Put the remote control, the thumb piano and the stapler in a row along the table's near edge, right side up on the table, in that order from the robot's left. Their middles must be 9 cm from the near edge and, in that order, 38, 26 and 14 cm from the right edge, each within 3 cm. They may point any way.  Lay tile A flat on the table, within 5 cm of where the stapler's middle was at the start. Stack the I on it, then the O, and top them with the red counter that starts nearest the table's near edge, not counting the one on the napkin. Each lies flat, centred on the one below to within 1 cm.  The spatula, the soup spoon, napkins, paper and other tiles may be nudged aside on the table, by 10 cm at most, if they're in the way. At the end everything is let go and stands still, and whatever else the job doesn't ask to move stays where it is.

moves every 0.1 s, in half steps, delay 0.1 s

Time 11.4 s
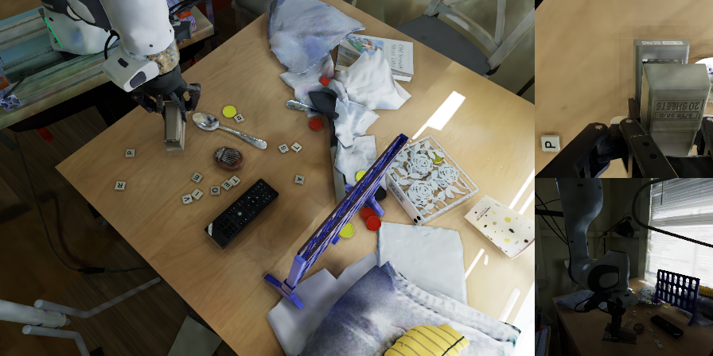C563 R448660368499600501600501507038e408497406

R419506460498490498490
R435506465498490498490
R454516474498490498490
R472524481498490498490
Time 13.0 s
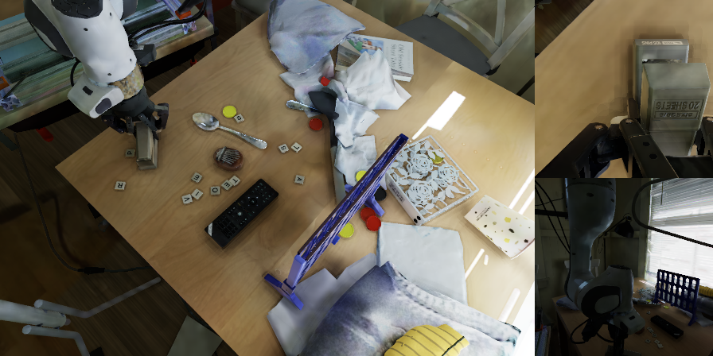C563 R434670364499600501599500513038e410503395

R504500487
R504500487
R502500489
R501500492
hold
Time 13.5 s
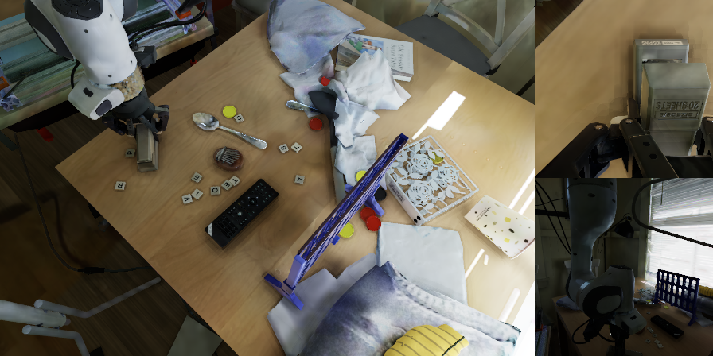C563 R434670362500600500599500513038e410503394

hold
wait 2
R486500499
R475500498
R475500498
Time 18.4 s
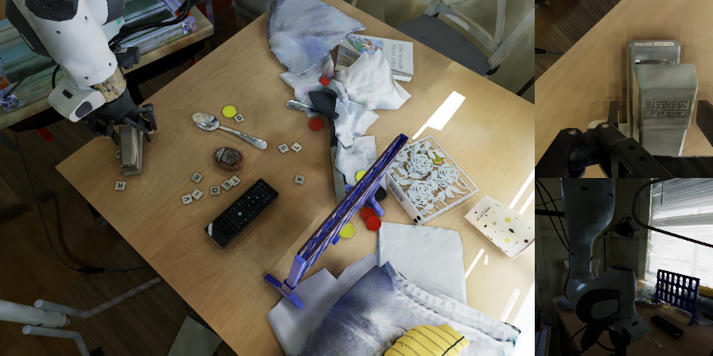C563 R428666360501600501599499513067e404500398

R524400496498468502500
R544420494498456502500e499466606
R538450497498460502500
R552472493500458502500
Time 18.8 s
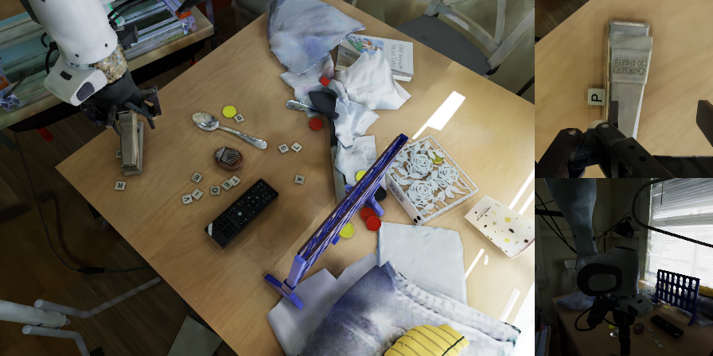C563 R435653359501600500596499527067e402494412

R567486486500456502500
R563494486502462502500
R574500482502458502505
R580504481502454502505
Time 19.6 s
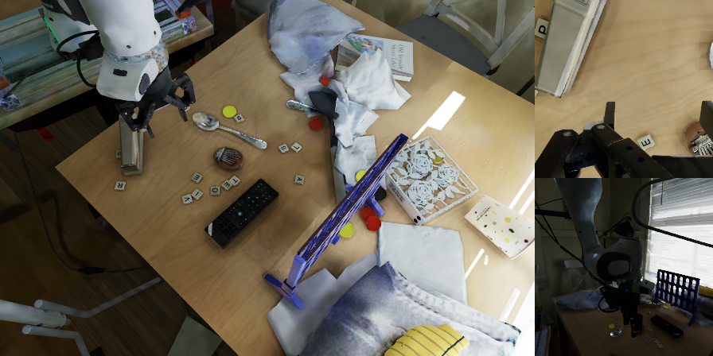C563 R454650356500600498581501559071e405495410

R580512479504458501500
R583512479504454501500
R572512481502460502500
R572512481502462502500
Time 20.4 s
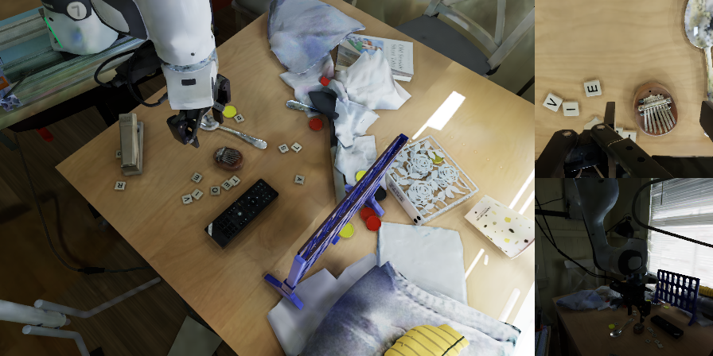C563 R473650352500600499558501582071e409500401

R530516488502480502500
R524518489502480502500
R524520489502482502500
R524520489502482500500
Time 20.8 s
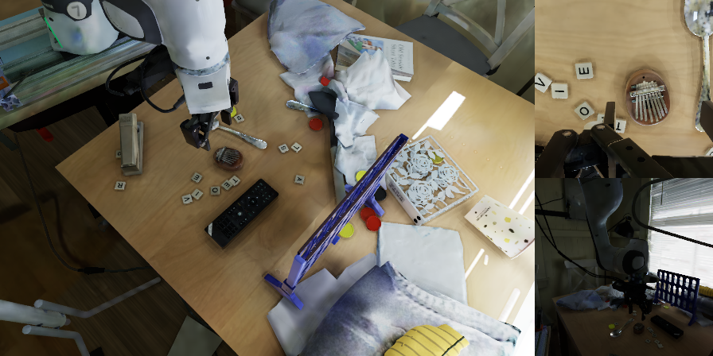C563 R477651351500600499552501585071e411501398

R524520489502484500500
R524520487502484502500
R522518488500484502500
R518516489500486502500
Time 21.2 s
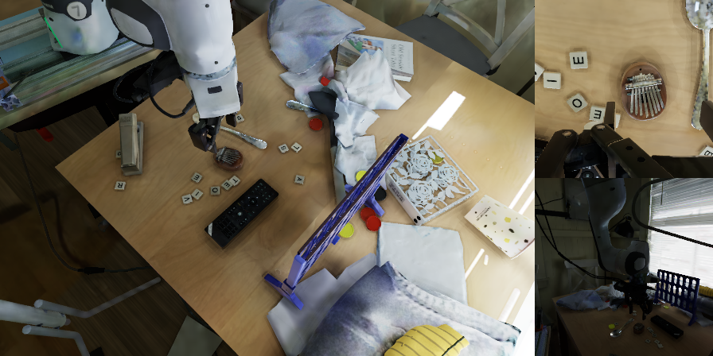C563 R480652351500600500549500587071e412503396

R510514490500488502500
R504512491500490502500
R502510489500492502500
R502510489500492502500
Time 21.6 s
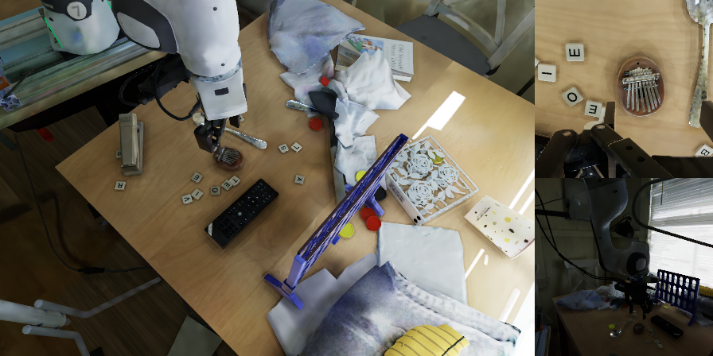C563 R481653351500600500547500588071e413504394

R502510489500492502500
R502508491500494500500
R501508496
R500504498
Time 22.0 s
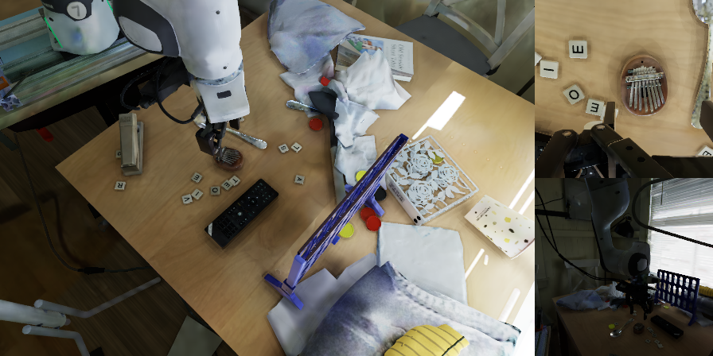C563 R481654350500600500545500590071e413504393

hold
hold
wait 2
R499522496
R497544492
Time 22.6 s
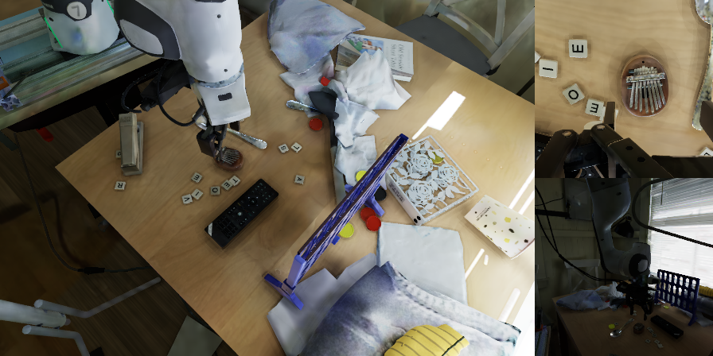C563 R481654350499600500544500590071e413505392

R499558492
R506552497
R513548502
R517540503
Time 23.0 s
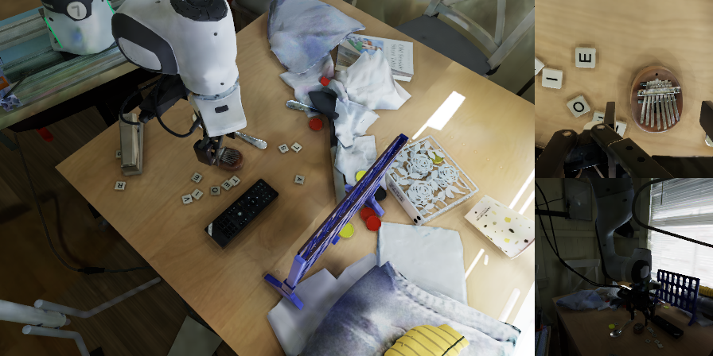C563 R478661348499600500542500591071e415508388

R517536503500506498500
R517532503500506498500
R514528501498506498500
R514526501497506496500
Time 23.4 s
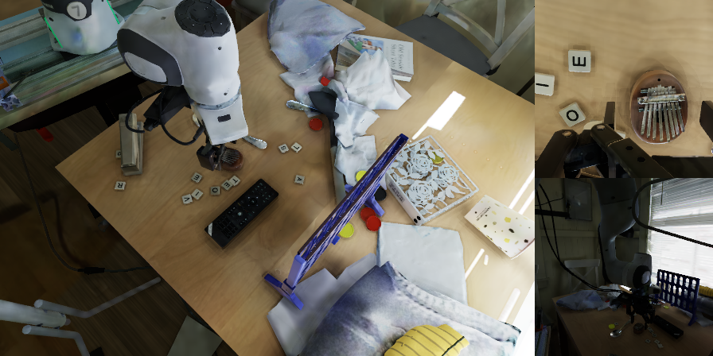C563 R479666349498600501542500591071e416511385

R513526502497506496500
R513524502499506496500
R511520502500506498500
R513514502498506498500
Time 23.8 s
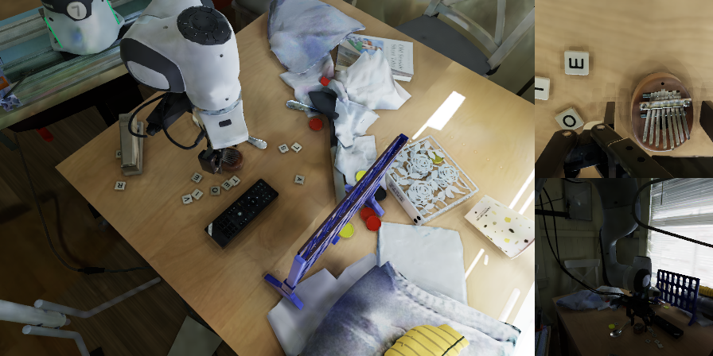C563 R479669348499600501542500591071e418513383

R513508502498506498500
R513506504497506496500
R511504504497506496500
R509504504497506496500
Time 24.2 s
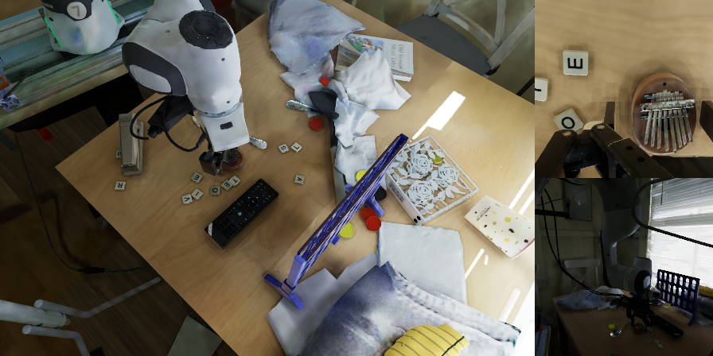C563 R480669348499600500543500590071e419514383

R507504505
R503502506
hold
hold
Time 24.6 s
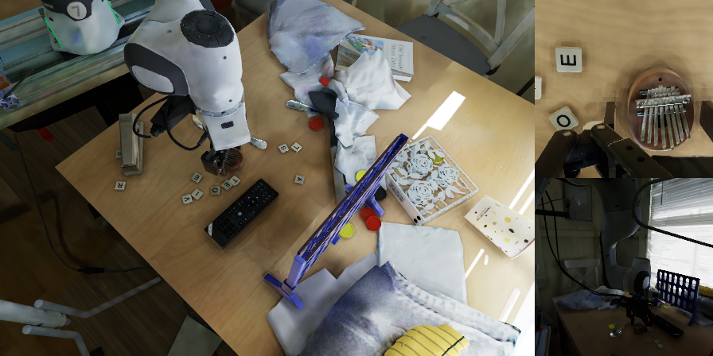C563 R481670349500600500544500590071e419514383

hold
R496498503
hold
hold
hold
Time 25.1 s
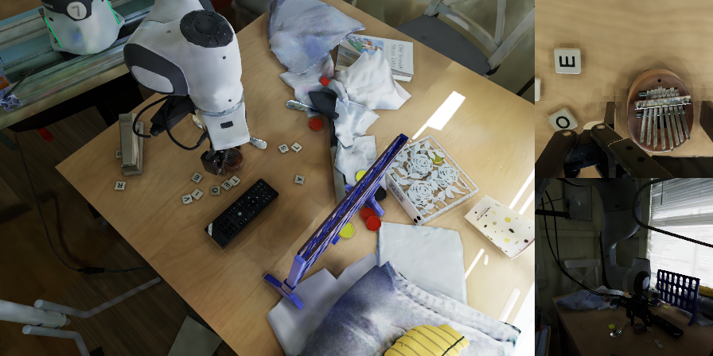C563 R481670349500600500545500590071e419514383

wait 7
R500498500500498500460
R500498500500500502460
R500500500500500502460
R500500500502500502460
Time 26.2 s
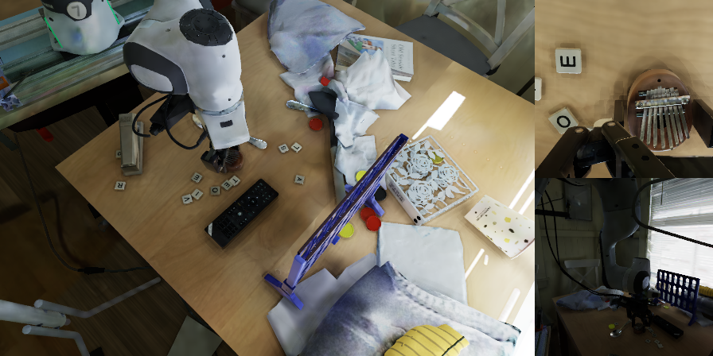C563 R481670349500600499544500590051e419514383

R498502500502500502460
R498502502502500502460
R498502500502500502460
hold
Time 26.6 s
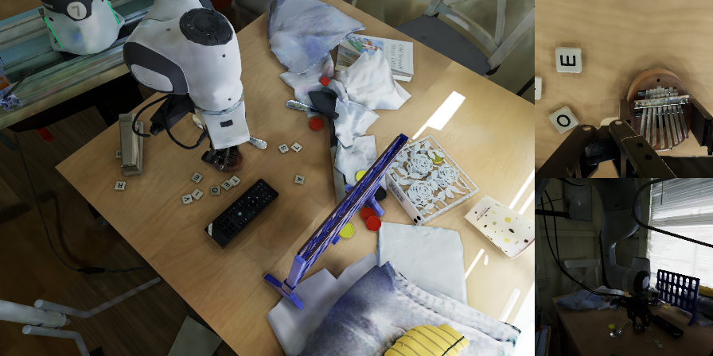C563 R481670349500600499544500590051e419514383

hold
hold
hold
hold
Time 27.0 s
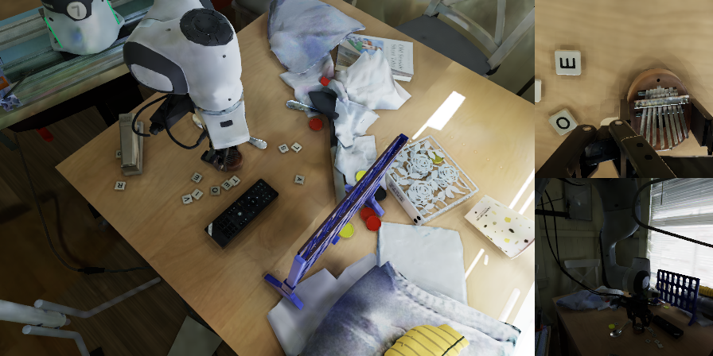C563 R480670349500600500545500590051e419514383

hold
hold
hold
R504502499
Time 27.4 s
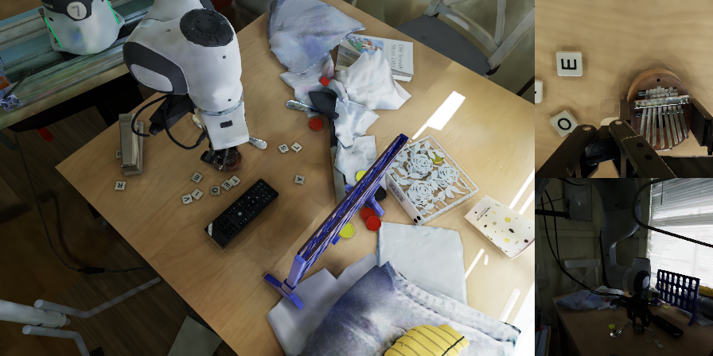C563 R480670349499600500545500589051e419514383

R504502499
hold
hold
hold
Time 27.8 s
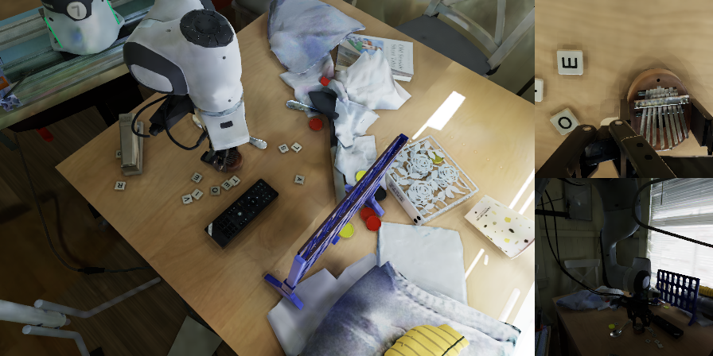C563 R480670349500600500544500590051e419514383

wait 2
R500472502
R500444502500498500490
R477434518498492500490
R451428531496486501490
R427434548496484501490
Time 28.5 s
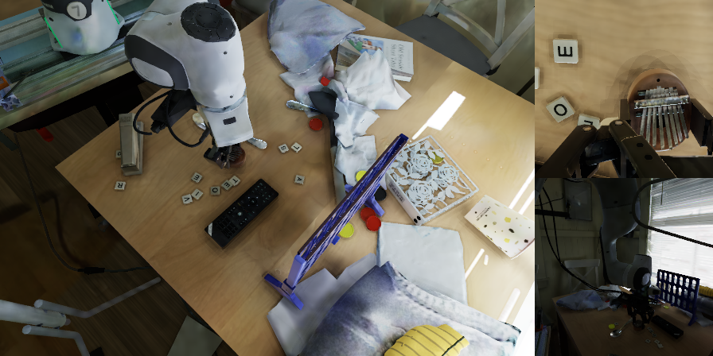C563 R482664350501600502542498591051e416511385

R410448561496482503490
R403460569496482501490
R401470571494482501490
R424476553494488499490
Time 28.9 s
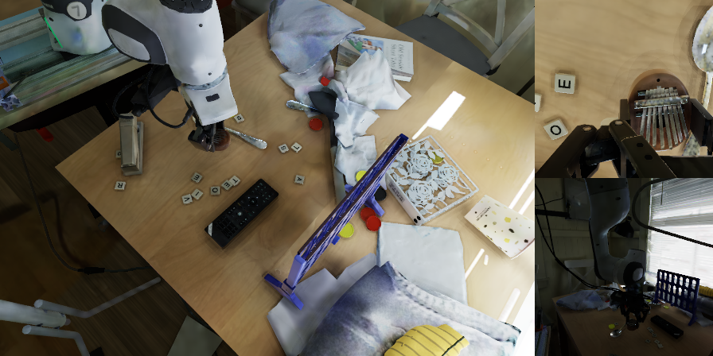C563 R471660359499600503533497594051e411504392

R426480552493488497490
R426484552493486495490
R419486560493484495490
R433486545493488497490
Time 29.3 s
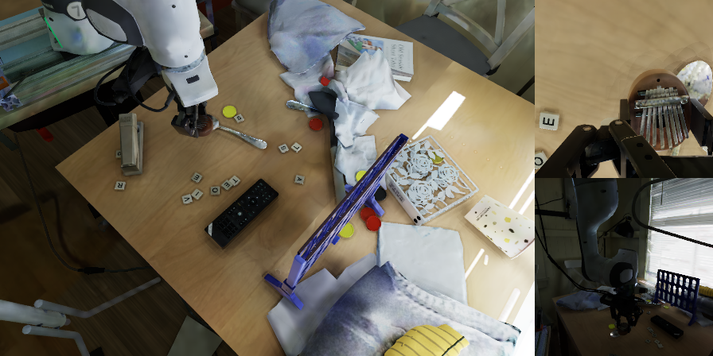C563 R461660367499600503526497597051e408500398

R431494545491486498490
R433500543491486498490
R433506545491484496490
R438506540493486495490
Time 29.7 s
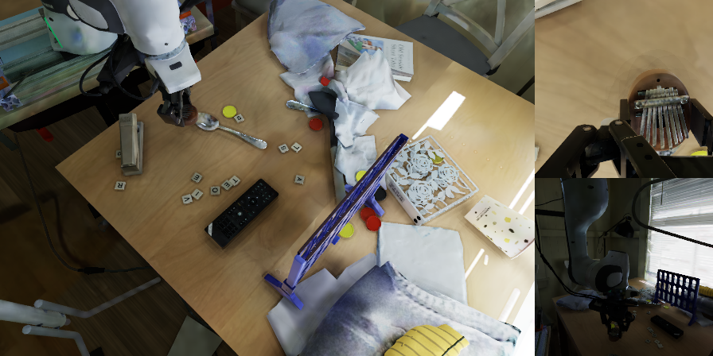C563 R452661374498600503519497598051e406499402

R459514530493490495490
R477518520493494495490
R492520514493498495490
R501522516497500494490
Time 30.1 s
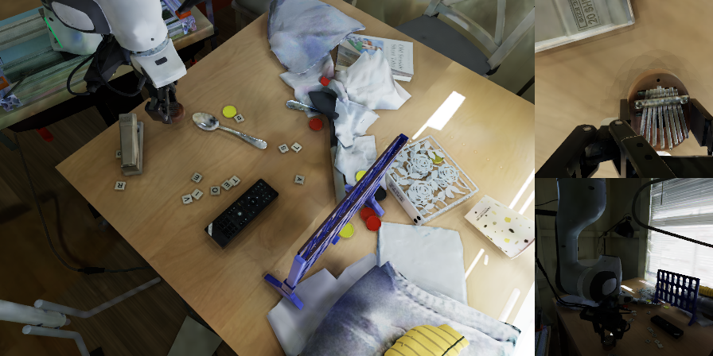C563 R445664377498600501513500599051e407499400

R506522513
R510520508
R509520506
R510516508499502494490
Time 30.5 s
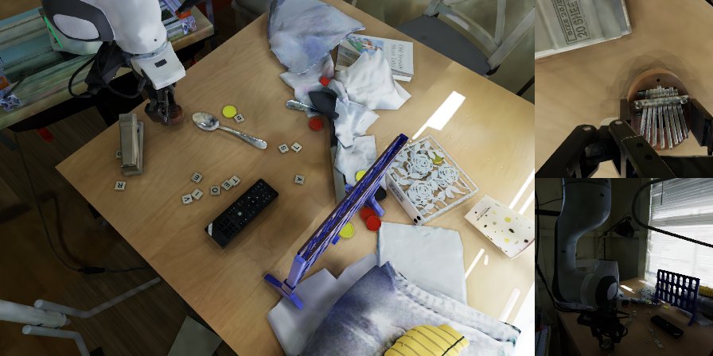C563 R444668378498600500512500599051e410501397

R510514508
R512512508
R512506508499502494490
R512504508499502494490e504506489
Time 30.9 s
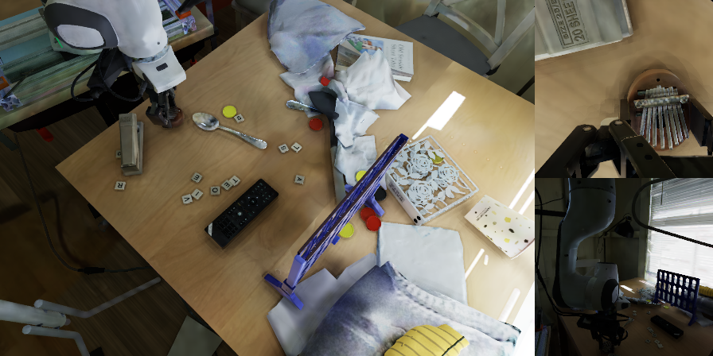C563 R444670378498600500511501599051e413503396

R512504508501504496490e502506487
R509504506501504496490
R507504507501504496490
R507504507501504496490
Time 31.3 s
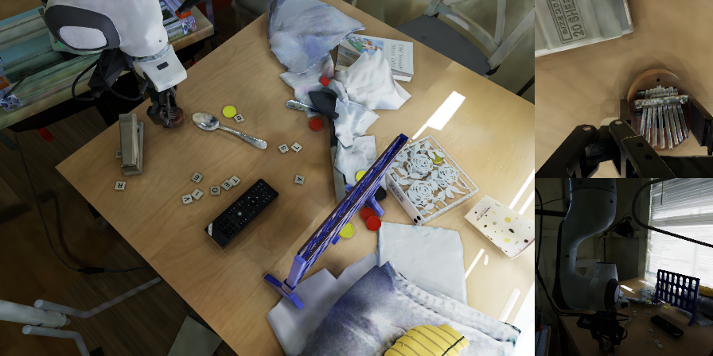C563 R445670378498600499511501599051e413503395

R507504507501504496490
R508504509501504496490
R508504509501504496525
R508504509501504496525
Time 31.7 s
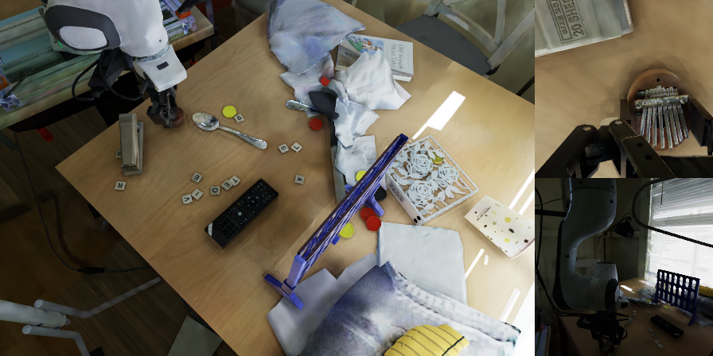C563 R445670378498600499511501599051e413503395

R508504509503504495525
R508502509501504496518
R505500507501504496509
R505496505
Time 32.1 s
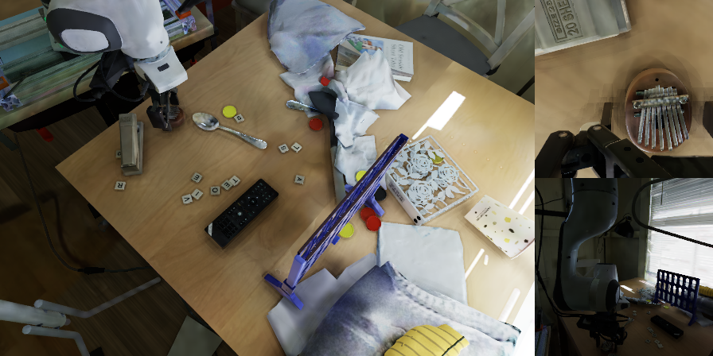C563 R445671378499600500512500599076e413504394

R503496504
R502496502
R500496500
hold
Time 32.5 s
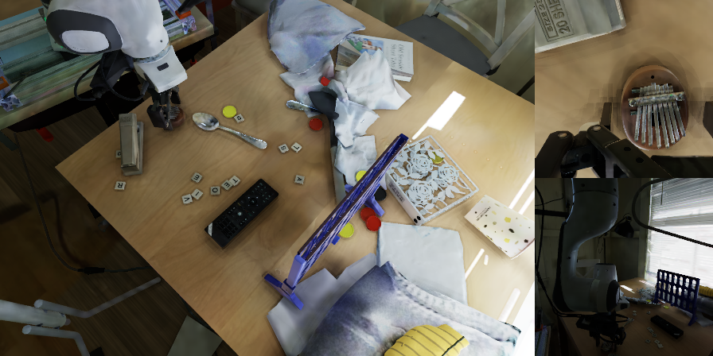C563 R446670379500600500513500599076e414504394

R498496500
R498496500
R498496500
R498496500
R498496500
R498496500
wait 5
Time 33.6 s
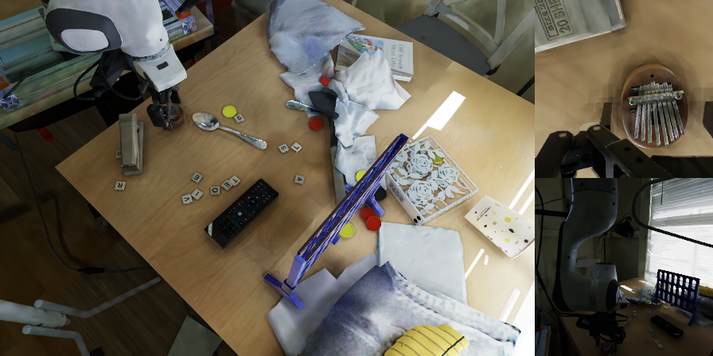C563 R446670379500600500513500599076e413504395

hold
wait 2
R498474498
R498448498
R505416483500486502500
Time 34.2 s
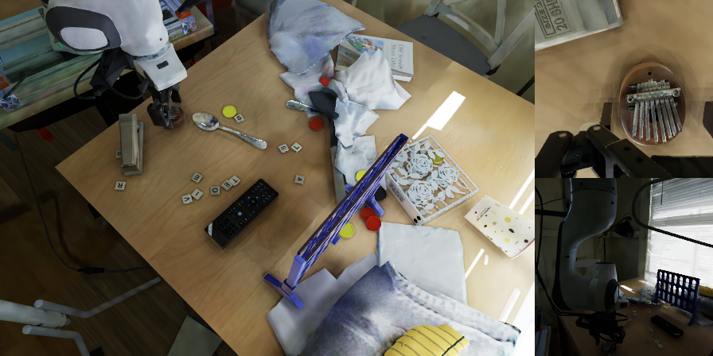C563 R448668379501600501514499599076e411502397

R504390467498472502500
R512400445497462505500e477446649
R524412431497456505500e490464614
R539424424496452503500e497478572
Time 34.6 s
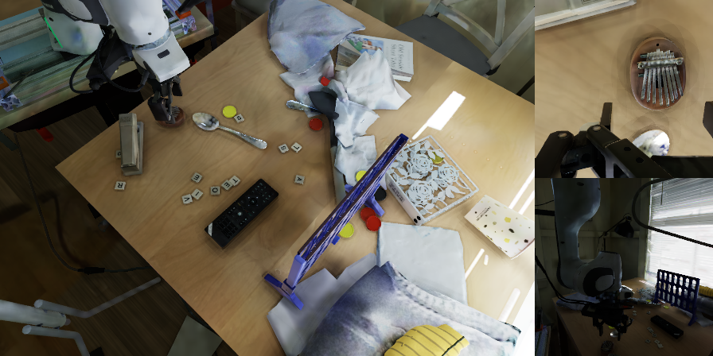C563 R449658374500600500506500600076e406496408

R558442416498452500500
R565462413500458500500
R566482415504462499500
R568498414506464499500e487530395
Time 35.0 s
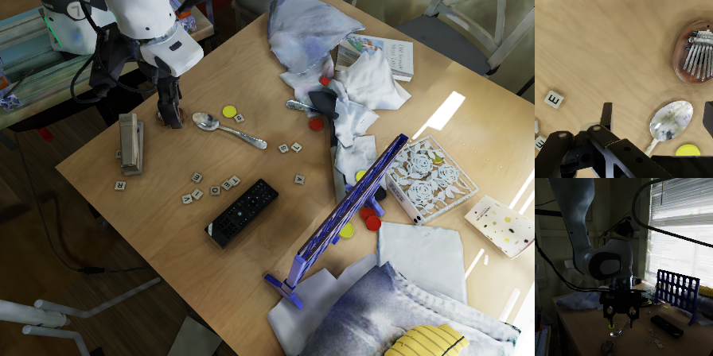C563 R456649362500600497484503599076e405495413

R572508414508464499500e488538378
R575514411508466499500
R581514410509468496500
R585514411508466497500
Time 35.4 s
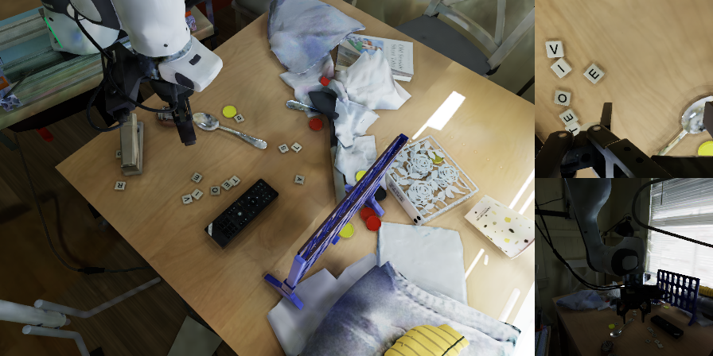C563 R463648351499600497468502595076e404498403

R583514409508466497500
R581514408506466497500
R579516408506464499500
R579518410506464499500
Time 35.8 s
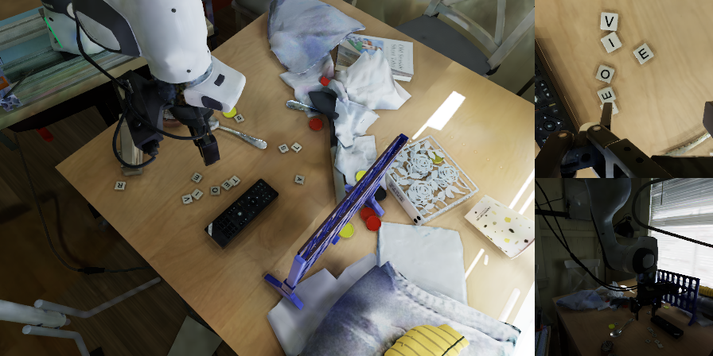C563 R472648339500600498453502588076e404503392

R579518412506466499500
R574520417504468499500
R567520425504472499500
R557520435504476499500
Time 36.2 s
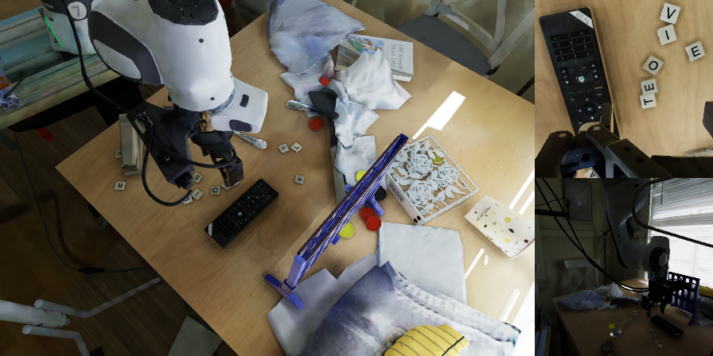C563 R481647328500600498440501580076e405509383

R545520449504482499500
R539522456504484499500
R534522461502486500500
R532522466502488500500
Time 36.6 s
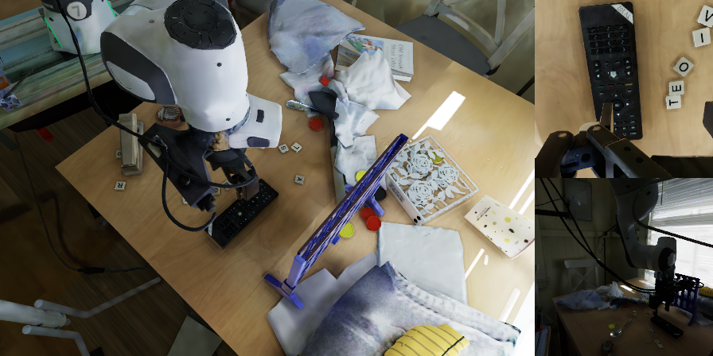C563 R485648322501600499434501575076e407513378

R529522468502490500500
R527520471502490502500
R525520471502490502500
R525520471500490502500
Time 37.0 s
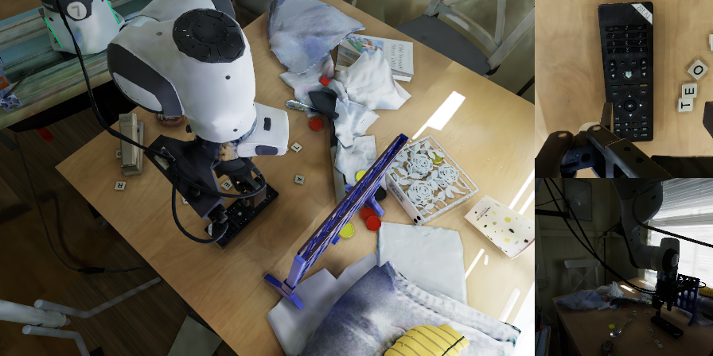C563 R487649320501600500431501573076e407516376

R524520475500492500500
R519520480500494500500
R514518485
R512518486
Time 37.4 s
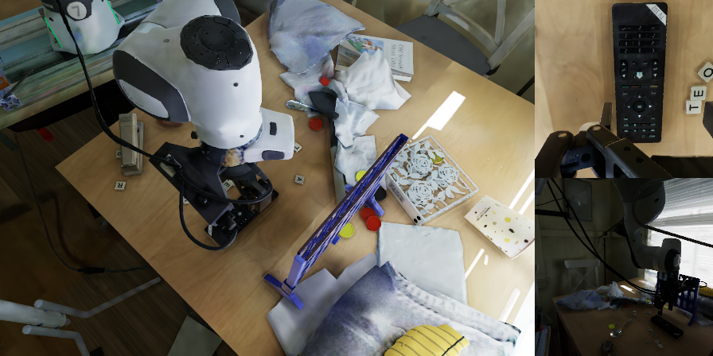C563 R489649318501600499430501571076e408517375

R510516488
R512516488
R510514490
R509512494
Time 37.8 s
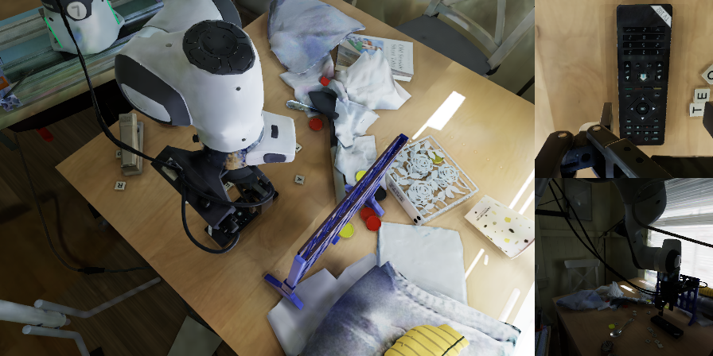C563 R489650317500600499429501570076e408519373

R506506497
hold
hold
R496496501
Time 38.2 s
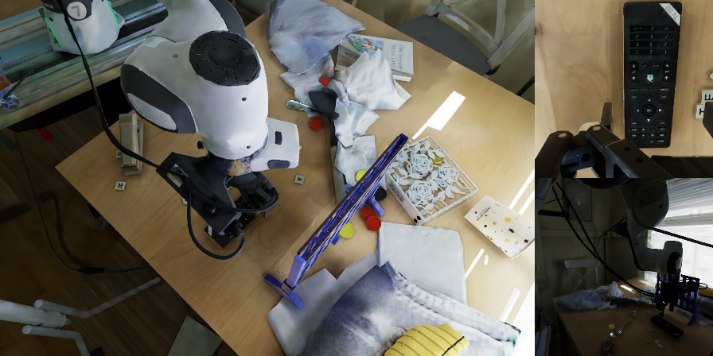C563 R490652316501600500429501570076e409520372

R496496501
R496496503
R496496503
R496496503
R496496503
R496496503
R496496503
R496496503
R496498503
R496498503
R497500505
R496500503
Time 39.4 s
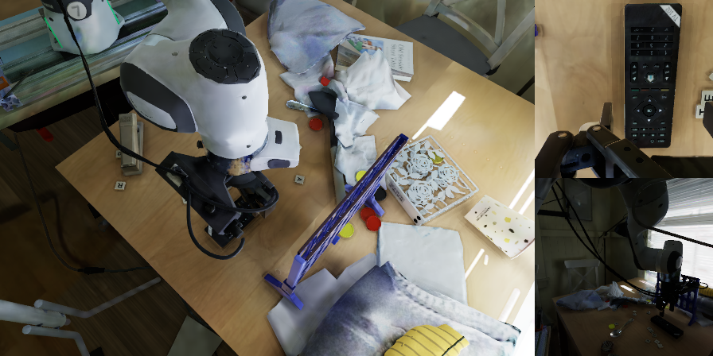C563 R490651316500600499429501570076e409520372

hold
hold
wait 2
R500530498
R497554496
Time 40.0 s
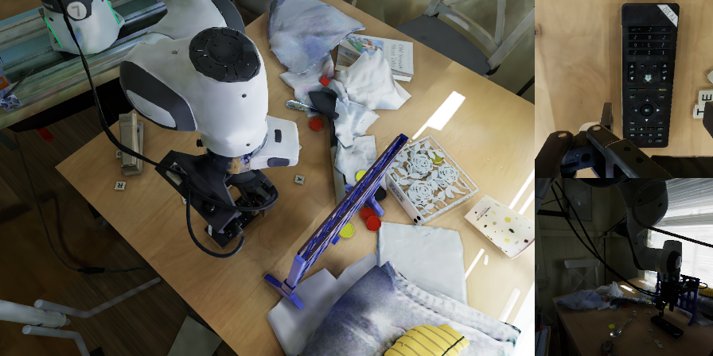C563 R490651317500600500429500570076e409520372

R501570494
R511564494
R519562494
R523554494
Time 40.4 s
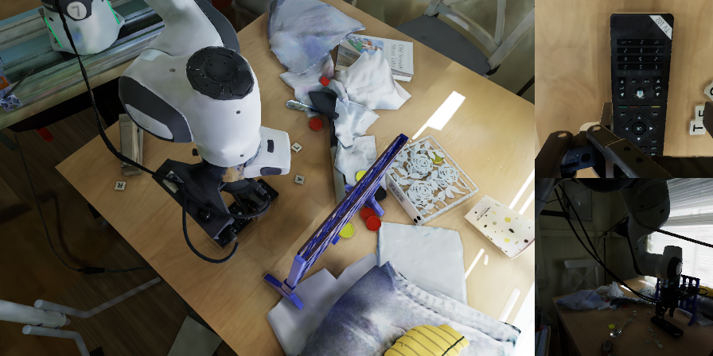C563 R486659317498600501428498569076e410522370

R525550491
R526546489499504496500
R526542487499504496500
R528538487499504496500
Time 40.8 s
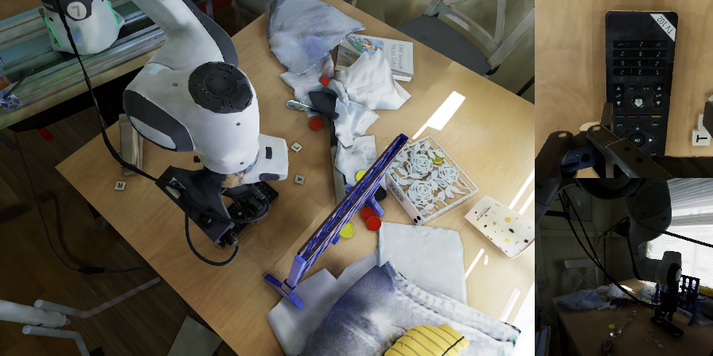C563 R486663317498600501427498569076e411525369

R526538487497504494500
R526538487497504494500
R524538489497506494500
R524532489497506496500
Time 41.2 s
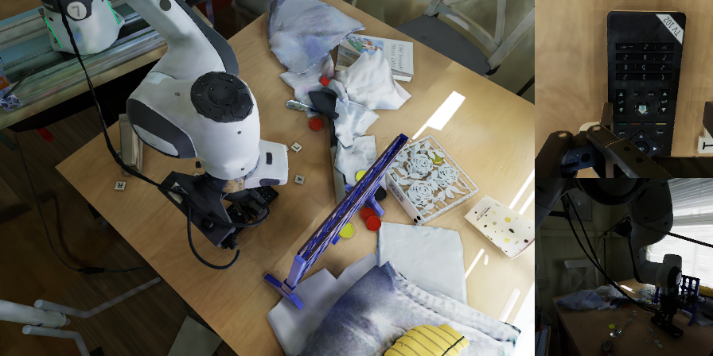C563 R487666317499600501427499569076e411527368

R523530492497504496500
R523530492
R521530494
R521530494499506496500
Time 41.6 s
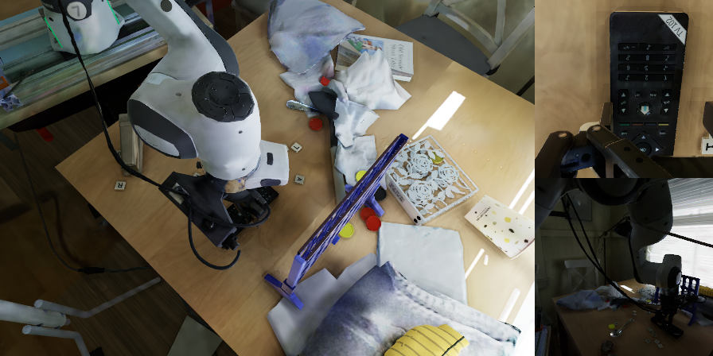C563 R487666317499600500427499569076e411527368

R521530494499506496500
R519530494
R518530497
R516528499
